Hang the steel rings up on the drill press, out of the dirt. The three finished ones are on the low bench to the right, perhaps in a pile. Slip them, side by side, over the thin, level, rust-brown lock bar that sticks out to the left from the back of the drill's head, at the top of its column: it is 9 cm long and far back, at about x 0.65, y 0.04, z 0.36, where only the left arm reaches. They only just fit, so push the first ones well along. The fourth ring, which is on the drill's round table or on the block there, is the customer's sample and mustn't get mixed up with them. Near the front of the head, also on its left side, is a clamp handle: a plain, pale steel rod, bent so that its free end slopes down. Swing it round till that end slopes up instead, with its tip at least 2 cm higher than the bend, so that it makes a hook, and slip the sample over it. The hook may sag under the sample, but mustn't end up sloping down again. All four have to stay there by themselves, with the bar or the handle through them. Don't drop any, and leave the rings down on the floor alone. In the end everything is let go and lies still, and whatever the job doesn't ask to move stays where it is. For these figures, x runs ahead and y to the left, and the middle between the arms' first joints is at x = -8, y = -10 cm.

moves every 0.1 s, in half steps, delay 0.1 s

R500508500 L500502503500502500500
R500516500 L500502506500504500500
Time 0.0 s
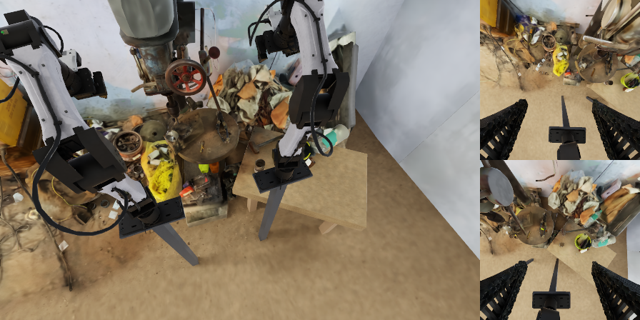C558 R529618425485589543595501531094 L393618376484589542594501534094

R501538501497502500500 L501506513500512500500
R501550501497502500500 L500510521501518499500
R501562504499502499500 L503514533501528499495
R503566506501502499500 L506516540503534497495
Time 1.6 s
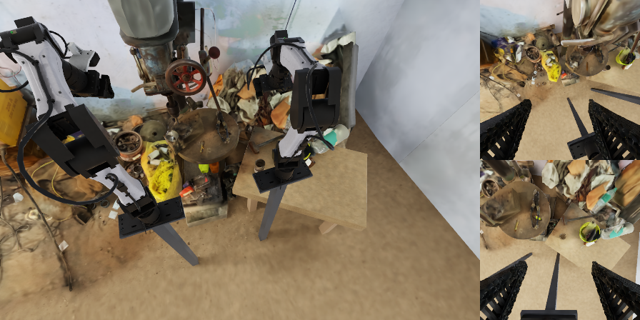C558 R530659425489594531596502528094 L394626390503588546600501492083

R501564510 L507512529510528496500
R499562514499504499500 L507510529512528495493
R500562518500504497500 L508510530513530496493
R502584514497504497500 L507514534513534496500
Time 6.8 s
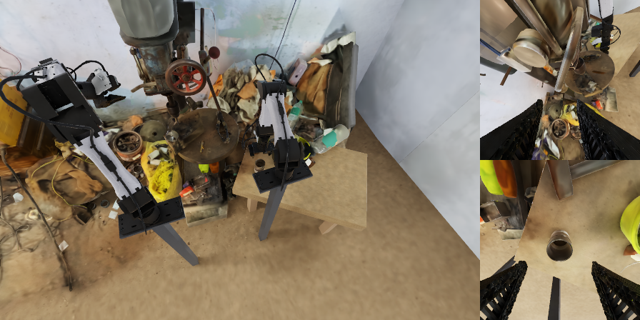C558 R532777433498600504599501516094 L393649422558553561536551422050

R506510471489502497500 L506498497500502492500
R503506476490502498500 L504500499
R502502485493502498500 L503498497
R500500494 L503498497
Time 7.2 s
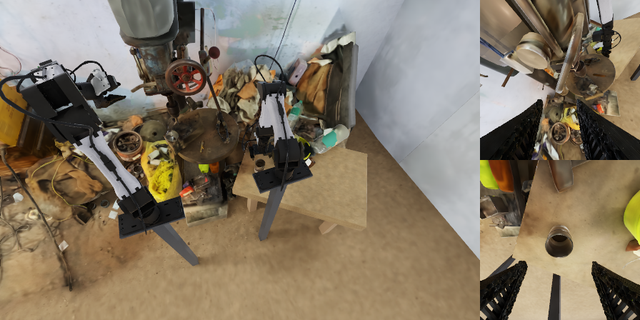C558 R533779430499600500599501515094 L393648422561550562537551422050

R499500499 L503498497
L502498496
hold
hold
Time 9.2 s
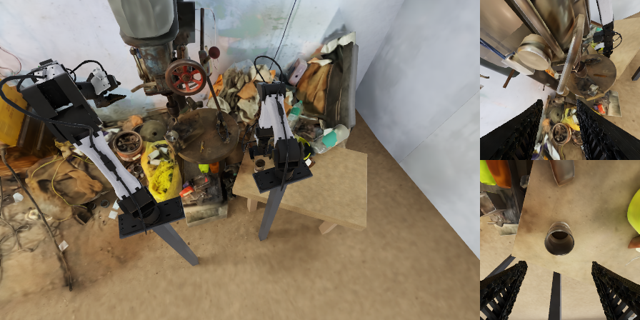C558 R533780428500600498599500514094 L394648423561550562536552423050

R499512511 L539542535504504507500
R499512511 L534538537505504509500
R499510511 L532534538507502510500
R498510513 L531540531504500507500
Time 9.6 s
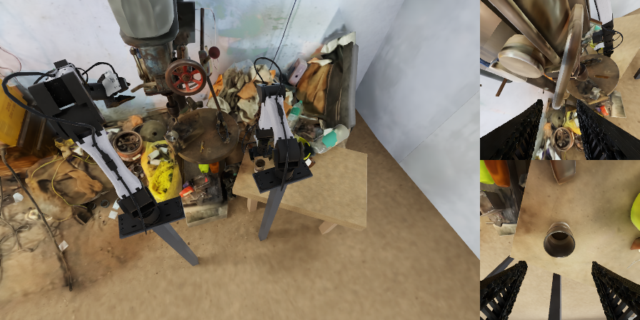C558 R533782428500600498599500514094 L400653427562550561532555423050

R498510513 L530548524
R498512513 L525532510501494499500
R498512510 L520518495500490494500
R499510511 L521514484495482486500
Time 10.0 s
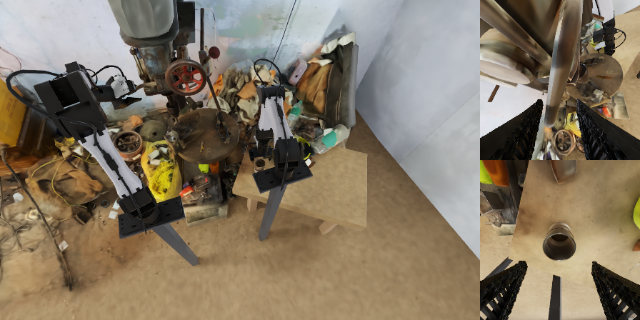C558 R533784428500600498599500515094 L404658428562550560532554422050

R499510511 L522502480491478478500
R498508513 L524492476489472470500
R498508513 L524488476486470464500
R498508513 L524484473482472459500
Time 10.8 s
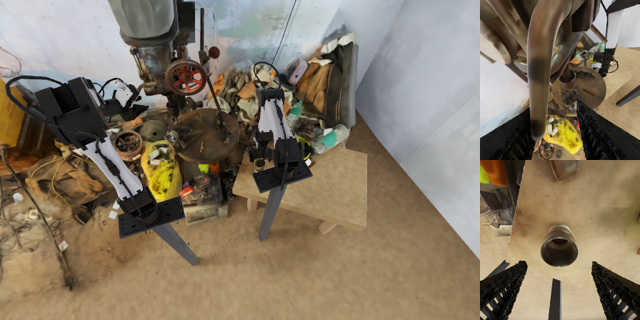C558 R533787428500600498599500515094 L409663421561544566563524426050

R500508508 L520466460476484449500
R498508510 L519462461473488449500
R500508508 L521460457472488448500
R500508508 L523456457467490446500
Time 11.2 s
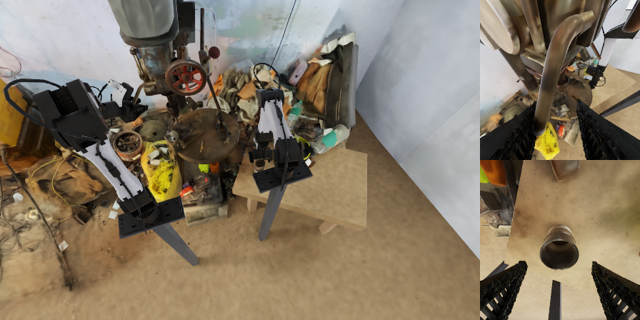C558 R533789428500600498599500515094 L410661417564540566572501431050

R500508508 L523454457466490447500
R500508508 L522450461464488449500
R500508508 L519448467463488450500
R500508506 L517446471461486451500
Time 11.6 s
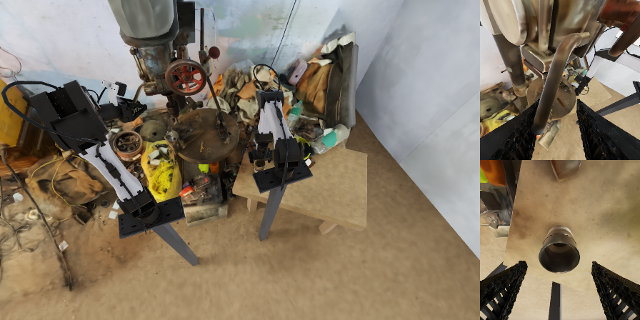C558 R533790428500600498599500515094 L411658412568536564573473438050

R500508506 L515444475461486451500
R498508507 L514440477461486451500
R500508508 L514438479461486451500
R498506510 L511434482463486453500
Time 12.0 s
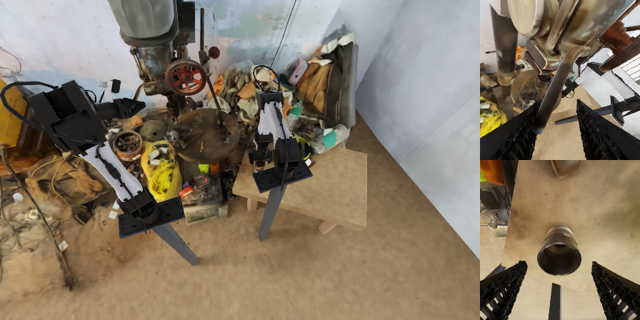C558 R533792428500600498599500515094 L411655410570536562570447452050

R500506508 L511432485464488454500
R500508508 L512428489465488456500
R500508508 L510426493467488454500
R501508507 L507424502468486456500
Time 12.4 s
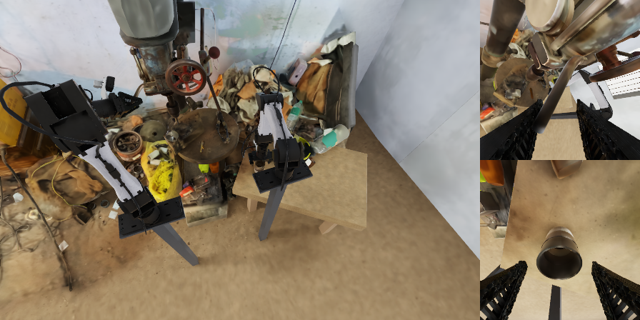C558 R533793428500600498599500515094 L412650408572537559560425473050

R500508506 L507422507470484457500
R500508506 L505422514469484460500
R500508506 L502424520471484462500
R500508506 L502424526473484465500
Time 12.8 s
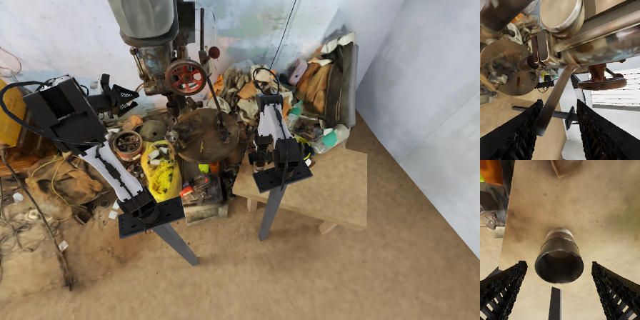C558 R533795428500600498599500515094 L412645407573537557546411499050

R500506506 L498430531479484468500
R500504506 L497442532489488475500
R500502506 L497450535494490481500
R501502507 L497454535498494486500
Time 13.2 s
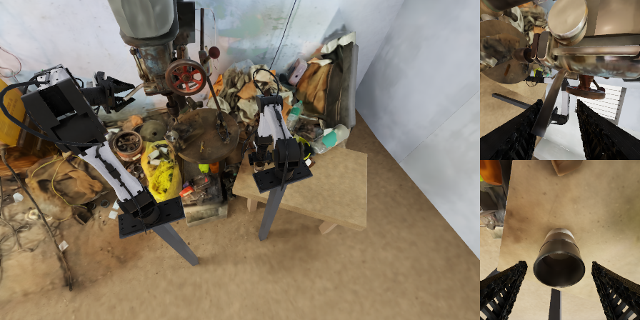C558 R533796428500600499599500515094 L411638408573538557531407521050

R501502507 L497458538501494489500
R500504506 L498460540502496490500
R500502506 L498468537509498495500
R501502504 L497470535509498495500
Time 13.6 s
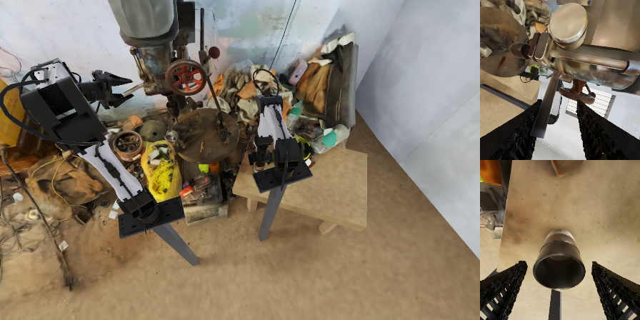C558 R533796429500600499599500515094 L411635409573538557522408532050

R501500504 L497474532507498496500
R501500504 L499476528509498498500
L503478524510500499500
L503482521514502501500
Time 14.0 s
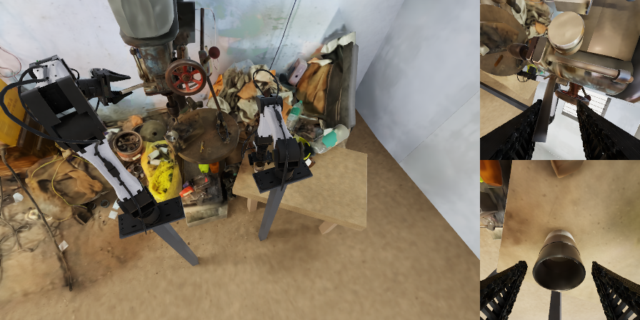C558 R533796429500600499599500515094 L410633411573537558518408536050

L505482520515504502500
L505482520515504502500
L505482520515504502500
L505484517514504504500
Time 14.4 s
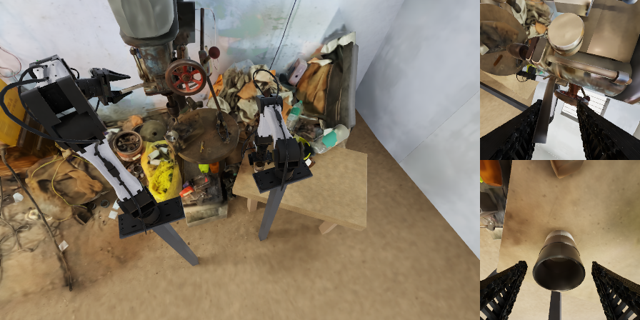C558 R533796429500600499599500515094 L409633412573537558518408536050

L505486514513504502500
L504488510510502502500
L502488509510502502500
L503490506507502502500
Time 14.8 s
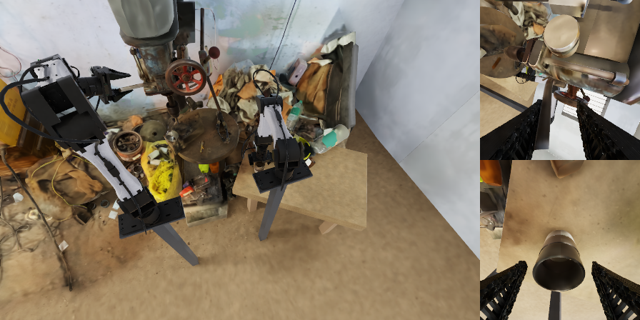C558 R533796429500600499599500515094 L410633413573536558519408533050

L503490503506502500500
L501492501
L503494500
L503496500
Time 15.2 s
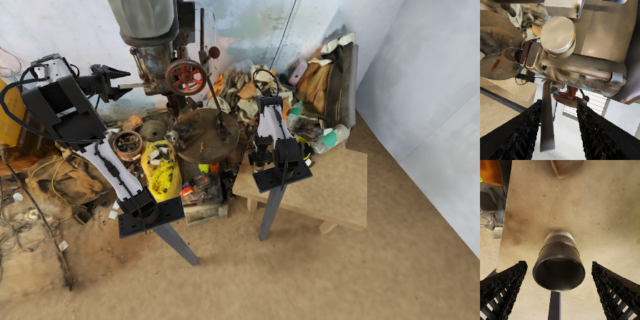C558 R533796429500600499599500515094 L410632414573535559519407531050

L503496500
L501496499
R499500501501500501460 L500496497
R499500501501500501460 L499494496503500500500
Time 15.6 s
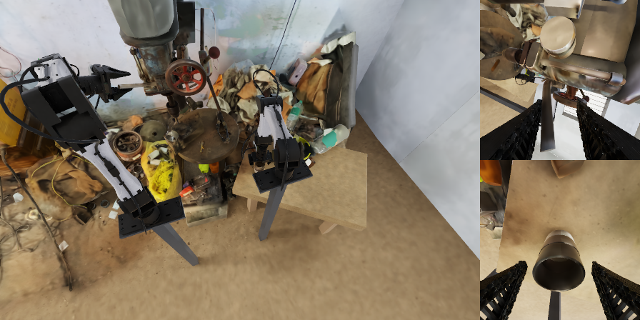C558 R533796429500600499599500515085 L410632414573535559519407531050

R496482525506500500460 L498492491
R493464549513500502460 L494490487504498502500
R491456559513500502460 L492490485
R493442555513500502460 L487484477506494503509
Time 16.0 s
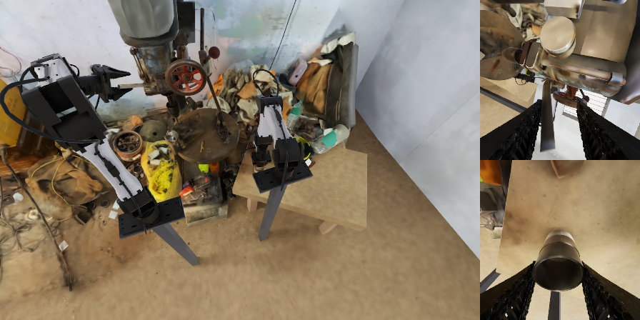C558 R533796429500600499599500515060 L410632414573535559519407531050

R492430551513500502490 L480480469507492505509
R494412544513500502490 L475478458507490507513
R492404536511500503490 L469478447505486509508
R486396529515500505490 L468480440504486510512
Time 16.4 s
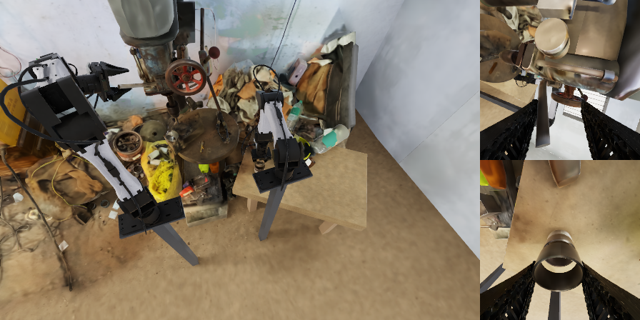C558 R533790430500600499599500515060 L408629414572532561520406526064

R477392529518500508490 L475490439498486507508
R473406533522500510490 L483500445494488505500
R460408533528500513490 L490514444489490502507
R450408529530500516490 L494522443489492502507
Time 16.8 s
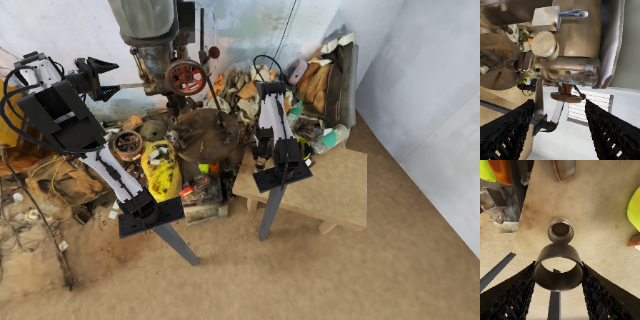C558 R533777425500600498599500516060 L404624410567531567525405519075

R442400528533502522490 L496528439486490502500
R450420537529504520490 L500532443480492499500
R447420543533504522490 L506542438479492500505
R446414535533504522490 L513552434480494502505
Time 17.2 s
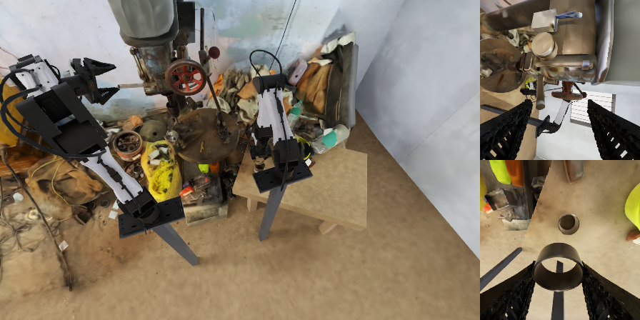C558 R529767420497600503598503518060 L403623407566530569528405515081

R438398529536504524490 L518562424479494503500
R446416533531504523490 L512552435480494505500
R446418535530504524490 L512556435480496507500
R443414532531504526490 L515564433480496507500
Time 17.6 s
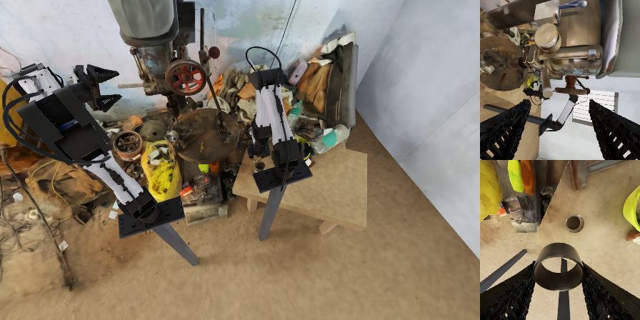C558 R524758417492599510598506519060 L405626402566531569530406513085

R436396525535504527490 L520574423477496507500
R443414527530502524490 L515564433476494506500
R443414527530504524490 L513564437474496507508
R443410527531504526490 L516570437473496506508
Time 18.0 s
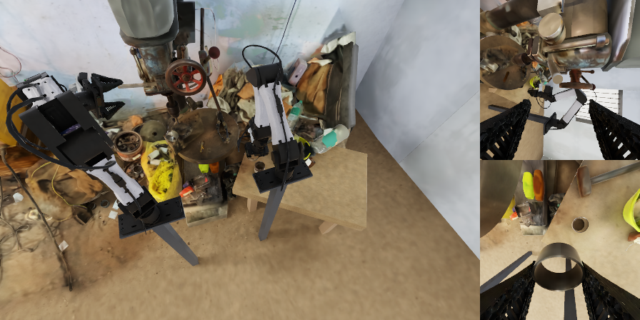C558 R520749414487598516598510520060 L408630397565531569533406511087

R434392522534504529490 L520580433470496506500
R444412524528504526490 L514570438471496504500
R444414524530504527490 L513568445471496504500
R442410520530504527490 L513574448470496503500
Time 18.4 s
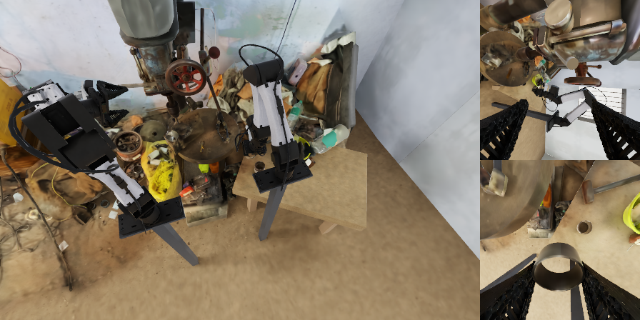C558 R515739411482596523597514521060 L410635394565533568535407512092

R434394514532502530490 L518584446466498501500
R429386511532502530490 L517590453465498500500
R427390512534504531490 L516590458463500498500
R430396512532506530490 L517592463462500497500
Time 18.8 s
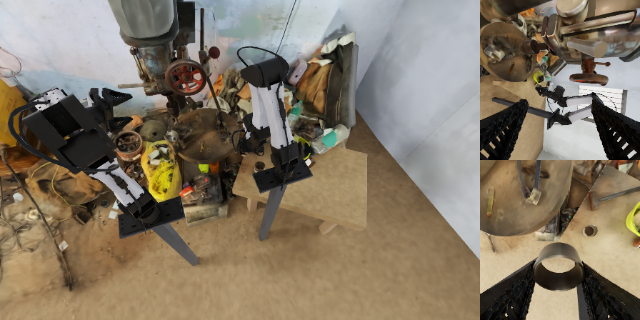C558 R508728408474592529595519524060 L412641391566536566533407517092

R430402506530506530490 L519598467458502492500
R427402509531508531490 L521608470454502488500
R433410509528508528490 L521604470453502486500
R433416504525508528490 L522604467453500486500
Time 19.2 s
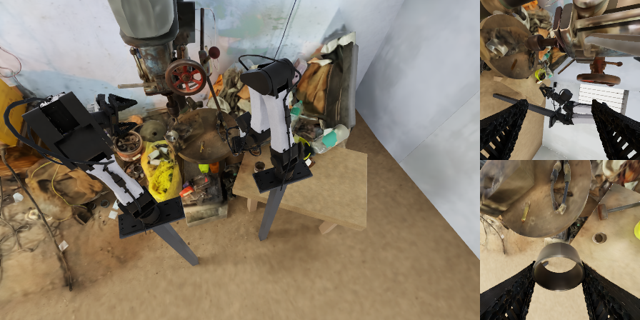C558 R499716404465586537592525529060 L414649392569537562531407521092

R431420501524510530490 L522602467451500488500
R435426500521508527490 L522598464451500488500
R429432499521508529490 L523600466450502486500
R423434502522508531490 L523602463450502486500
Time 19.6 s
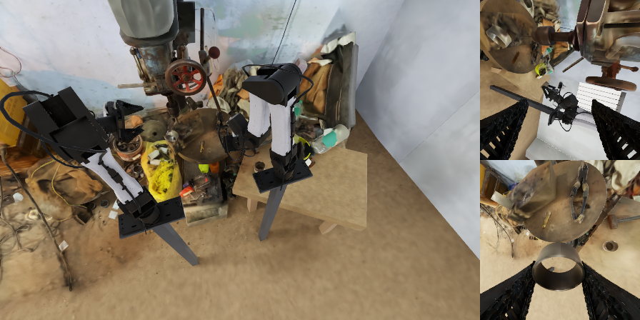C558 R489709401458580543590530533060 L415658394572539558527408529092

R423436505521508532490 L525598462451502488500
R406434512524508538490 L525596459451502488500
R388430523525508542490 L526594457451502488500
R380432525525506545490 L526592457450502486500
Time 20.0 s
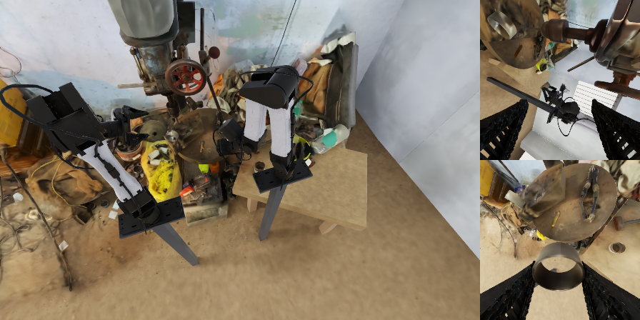C558 R482707396455577545588531536060 L417666395576539553522409536092

R374434525524504548490 L526594455450502486500
R374438522523504549490 L526590455450504486500
R367442517523502549490 L526590455451504488500
R391436520520504546490 L522572453455502492500
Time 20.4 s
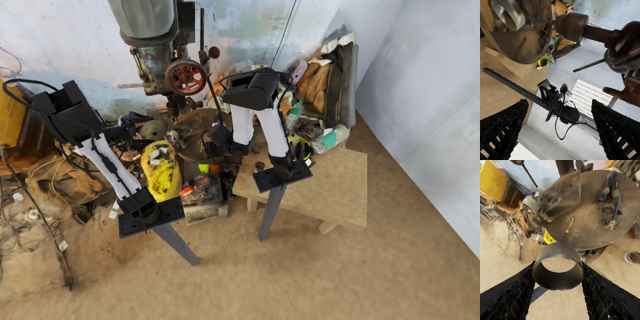C558 R469708396448571548585535540060 L420675396579538548516412544092

R390432518520504549490 L519566456458504492500
R393432516519504548490 L518566457458504492500
R386438511517500546490 L521572457454504491500
R399436510516500545490 L518562457458504492500
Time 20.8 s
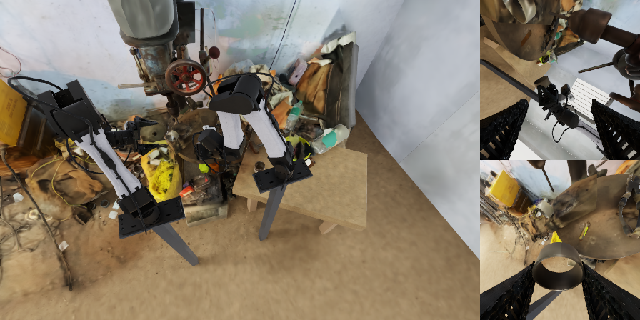C558 R457708396442564550581539544060 L421682396582538544513415550092

R412434512515502543490 L515552460461504495500
R422436512513502542490 L510546461463504495500
R426436510512502540490 L511546458463504495500
R430434509511502539490 L514544455463504495500
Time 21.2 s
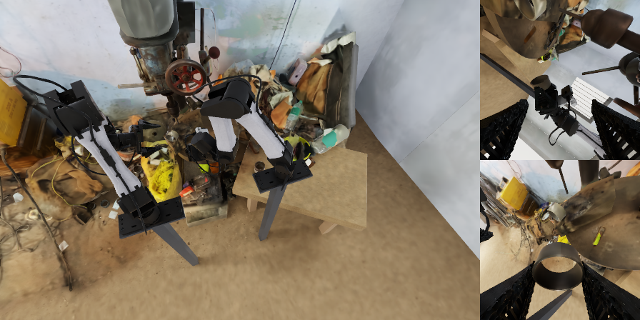C558 R449709395437559550578543547060 L423687397583537541511417554092

R436434509509502537490 L514538453463504495500
R440434508511502536490 L514536455465504497500
R442438507510502534490 L512534454465504497500
R443438506510502534490 L512536454465504497500
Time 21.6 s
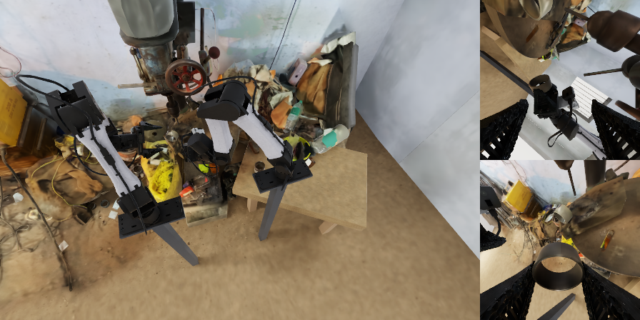C558 R445709395435556551576544548060 L423689397584537540510418556092

R443436506508502536490 L512536454465504497500
R449436509508504536490 L512532454465504497500
R456436508508504533490 L511528452466504498500
R460436509507504532490 L511526452466502498500
